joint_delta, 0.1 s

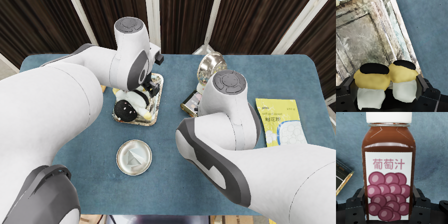R joints -3 2 18 -143 -1 145 61, 455 -134 146, 0 0 -100, -100 2 0, 45. L joints -17 26 3 -109 -3 134 -28, 604 91 130, -2 -2 -100, -49 -87 2, 62. Camera 228 -14 854, 37 1 -93, 5 -100 1

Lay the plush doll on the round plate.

R500500500500500500500460 L469348499265510599451461
